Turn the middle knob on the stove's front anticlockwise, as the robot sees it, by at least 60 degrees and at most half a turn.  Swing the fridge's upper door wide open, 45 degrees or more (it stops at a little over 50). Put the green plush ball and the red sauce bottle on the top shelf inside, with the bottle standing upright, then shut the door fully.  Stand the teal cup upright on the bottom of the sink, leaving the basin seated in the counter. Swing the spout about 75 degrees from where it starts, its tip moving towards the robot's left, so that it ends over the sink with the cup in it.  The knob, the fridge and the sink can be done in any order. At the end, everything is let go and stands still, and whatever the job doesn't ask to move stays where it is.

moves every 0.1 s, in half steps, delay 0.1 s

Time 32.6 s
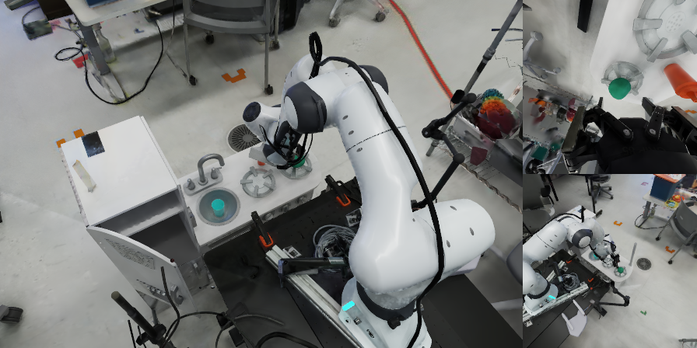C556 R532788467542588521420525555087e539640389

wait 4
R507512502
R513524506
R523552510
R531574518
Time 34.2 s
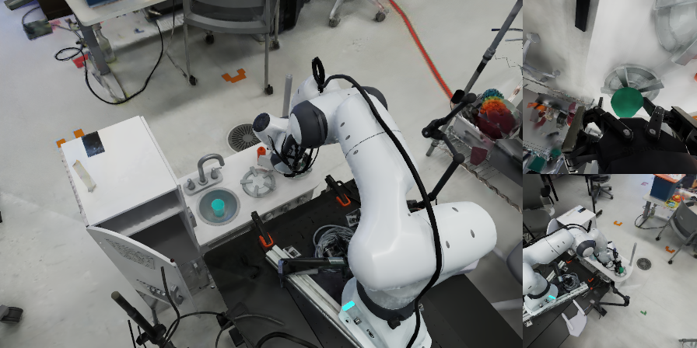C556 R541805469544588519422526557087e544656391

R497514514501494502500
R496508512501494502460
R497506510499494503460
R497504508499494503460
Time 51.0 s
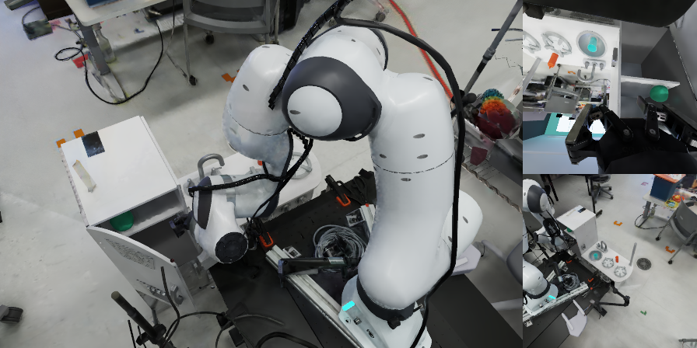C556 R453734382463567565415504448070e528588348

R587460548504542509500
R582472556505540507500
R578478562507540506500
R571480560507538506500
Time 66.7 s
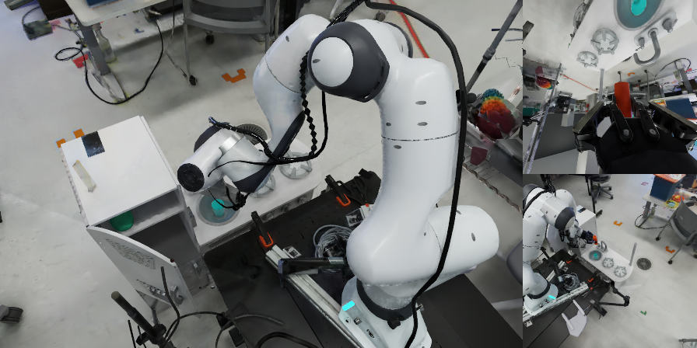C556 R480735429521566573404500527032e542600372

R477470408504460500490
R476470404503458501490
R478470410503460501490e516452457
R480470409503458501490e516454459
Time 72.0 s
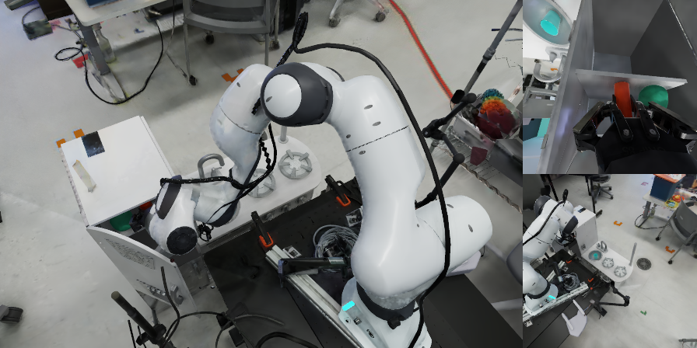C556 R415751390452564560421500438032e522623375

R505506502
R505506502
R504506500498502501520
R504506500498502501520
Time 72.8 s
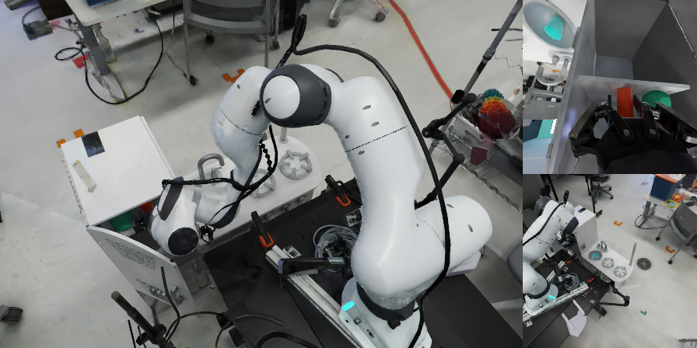C556 R417753390454565560421501439052e522624376

R492484501
R493486498
R497488497
R499490498
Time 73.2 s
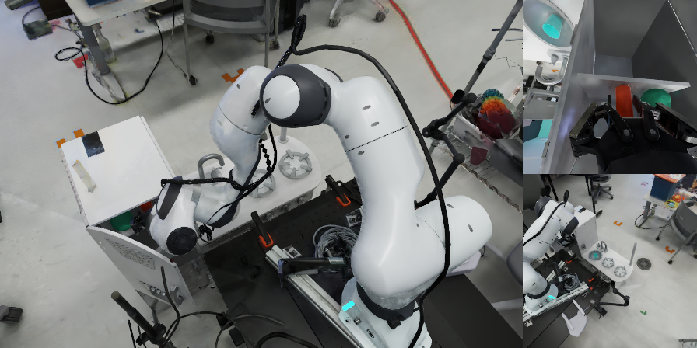C556 R415752390454565560421500439052e522624376

R500492500
R503494501
R513488489500494500500
R523484476500488500500
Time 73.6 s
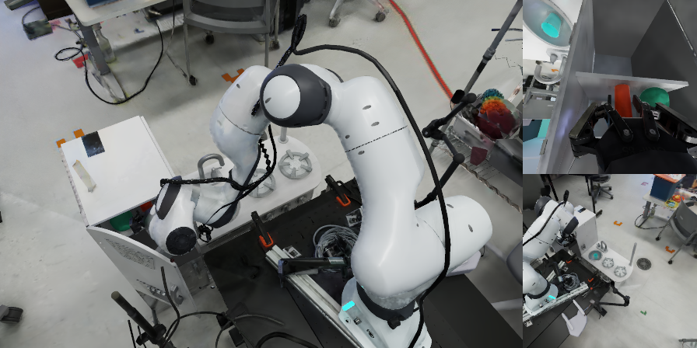C556 R415752390453565560421500439052e522624375

R540476454500478500500
R555468438498472501500
R558470441496474501500
R566464438494472502500
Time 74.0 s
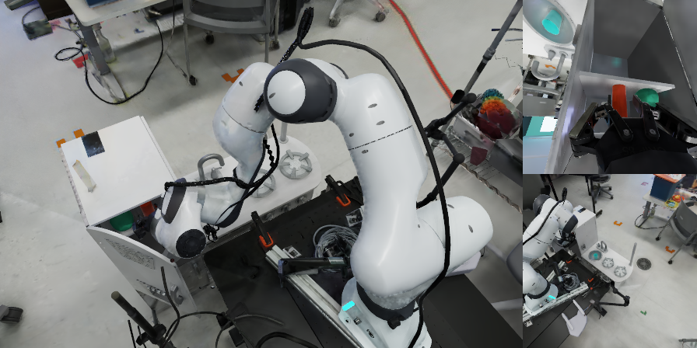C556 R418750384448564557427502431052e524620375

R571462434494472502500
R575458428494470502500
R562464444494478502500
R565446447492490501474
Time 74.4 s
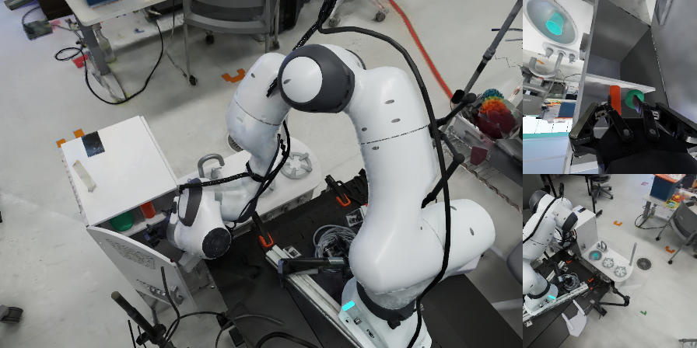C556 R426746376441564549438503422052e530613375

R570430447489500500474
R562418461484518498476
R557414480483534494487
R545414495483544494500
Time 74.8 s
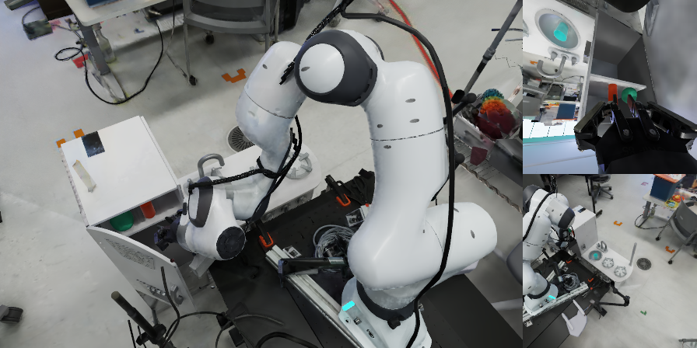C556 R435737370445568548435500424026e535602370

R537416503484548493500
R534420504484550493500
R534422506484550491500
R533424508484550491500
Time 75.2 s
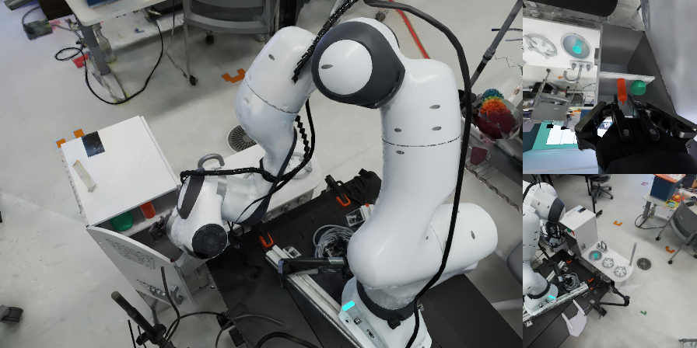C556 R438727370459573554419498441026e537592362

R531424509484548493500
R528428511486546492500
R525430514487544494500
R518438514490538495500
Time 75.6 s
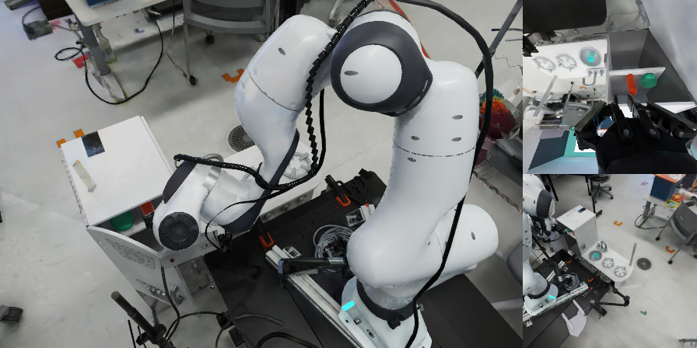C556 R443717371479580557406500466026e540584353

R511446513492532495500
R506464510495522498500
R501478508496512500500
R498488507496506501500
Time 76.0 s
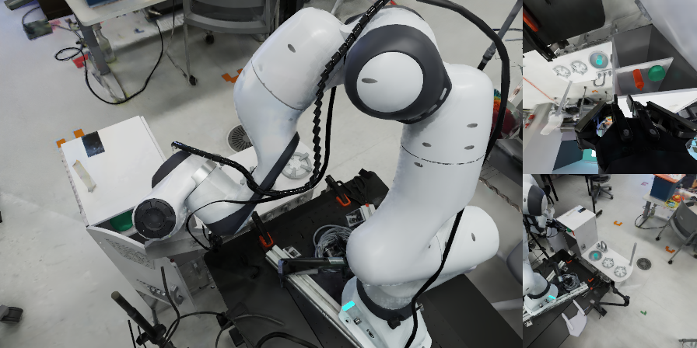C556 R445711372488581557402501478026e542581348

R496492506
R495492504
R494492502
R494492502
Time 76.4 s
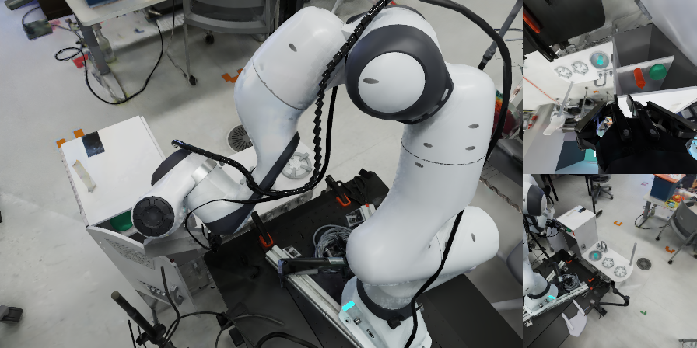C556 R446711372489582556402500480026e542581348

R494494502
R496496501
hold
hold
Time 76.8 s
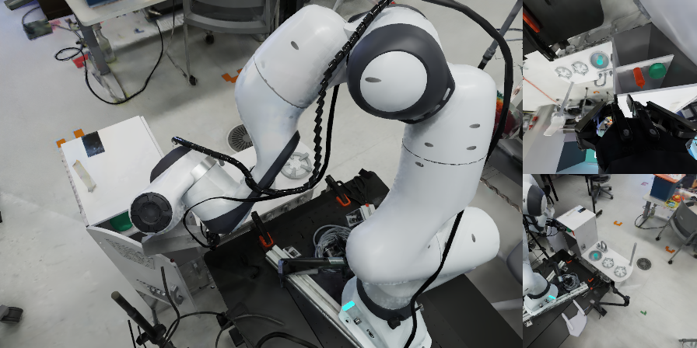C556 R445710373489582556402500480026e543581348

hold
hold
R493496488495496498474
R488492475490494495474
R479480450478490493476
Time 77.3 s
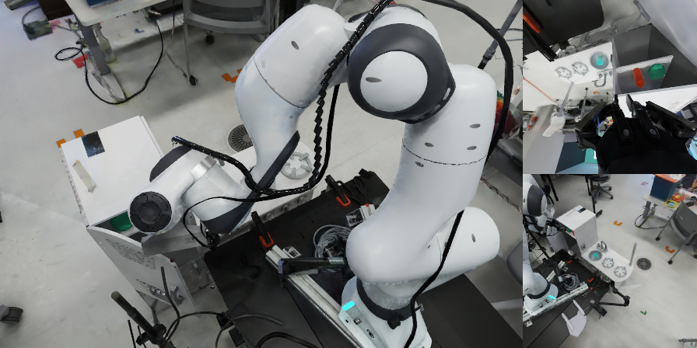C556 R445710372489583555402501479018e543581348

R472472434470486490486
R474474446476486492500
R473472442473484491500
R472472434470484490500
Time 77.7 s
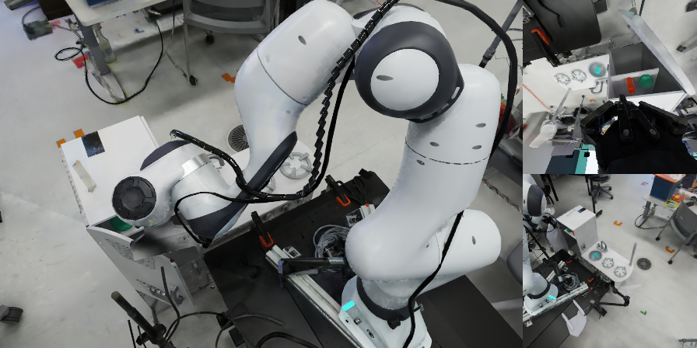C556 R441705362490590542404502472000e545580348

R473476437470486490500
R469476431466484490500
R469476426463484487500
R475482435466486485500
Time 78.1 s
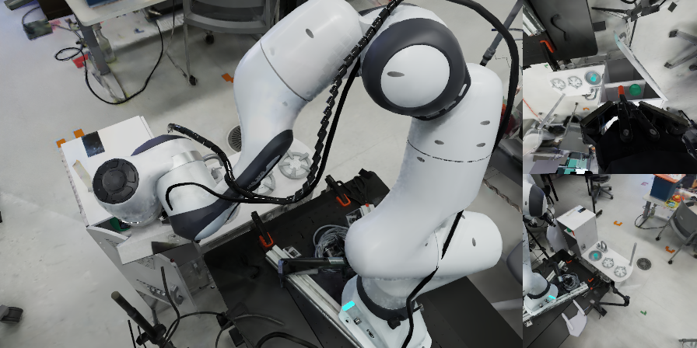C556 R437700351491596528407502464000e545581350

R472482429464484484500
R469482422461484483500
R472488427464486484500
R468516429469488486500
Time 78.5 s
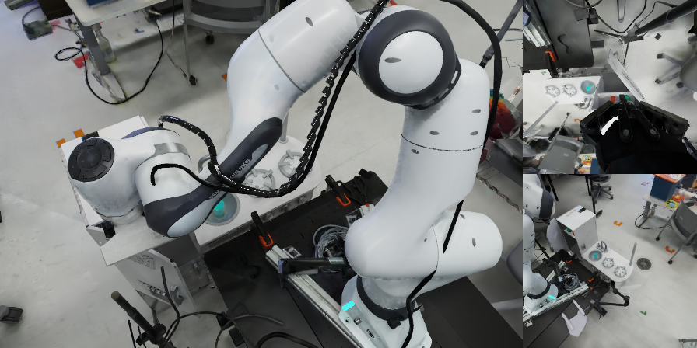C556 R433696341495599512410501456000e544585356

R468544433476490488500
R470560441480492488500e435560538
R476582456485496489500
R478594470492498490500
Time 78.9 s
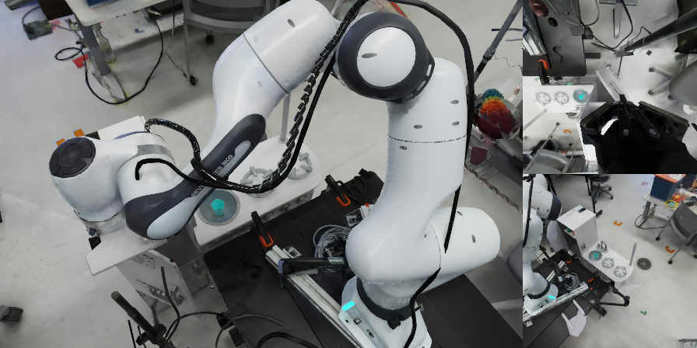C556 R429700333497600502412499452000e539590360

R480590482495500493500
R492570518
R509548550
R515530565
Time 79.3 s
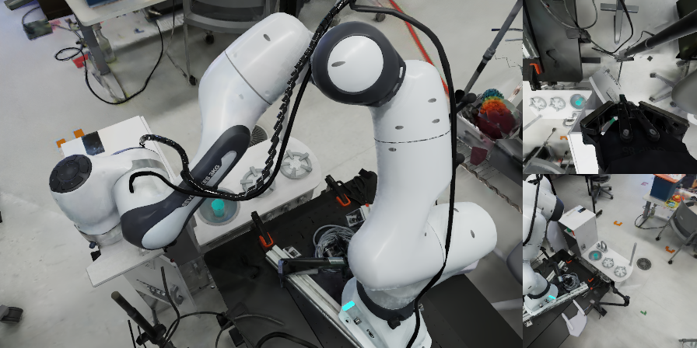C556 R428710332501600499413500451000e533595363

R521522582
R528520588
R528520582
R525520585
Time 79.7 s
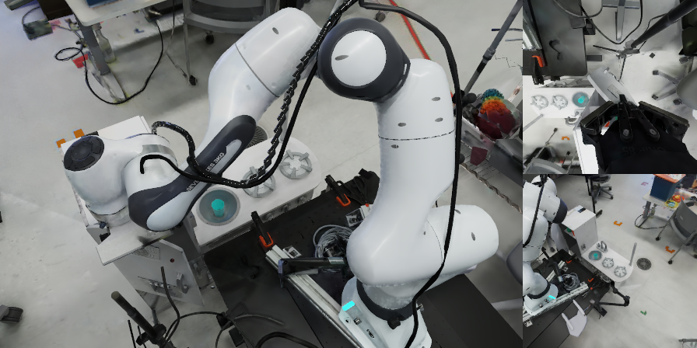C556 R430710344500600498412500452000e537596366

R522518588
R515518578
R507518583
R498518582
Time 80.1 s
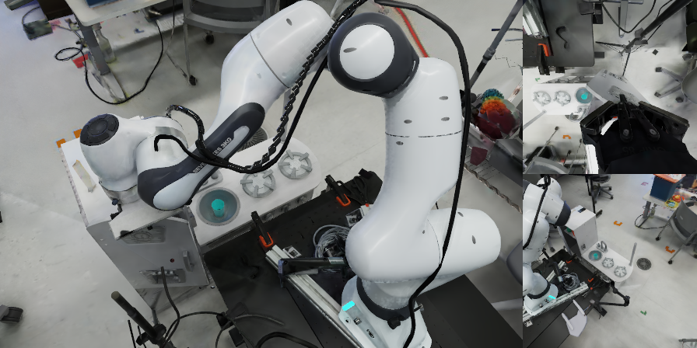C556 R433710356500600498412499452000e541596368

R492518572
R489520565
R489520556
R490520551
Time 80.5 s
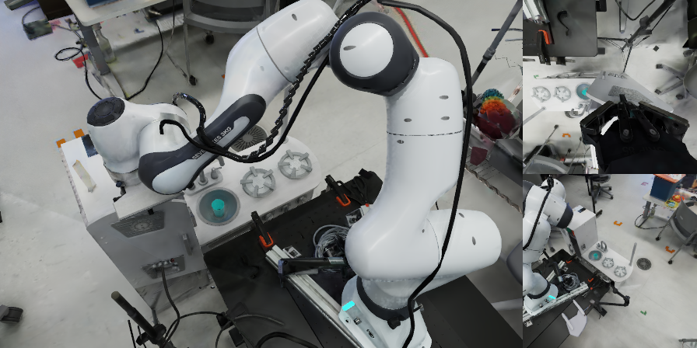C556 R431710365498600498412498452000e542598370

R493522542
R495522536504500494500
R495522532504500494500
R496522527504500494500
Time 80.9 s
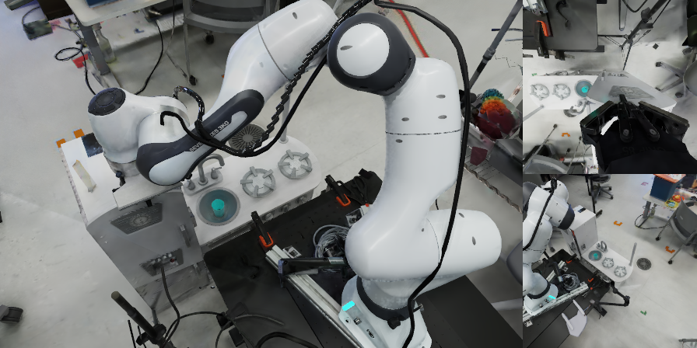C556 R430710370497600498412497452000e542599372

R495522526503500492500
R495524526503500492500
R495524526503498492500
R496524523503498492500
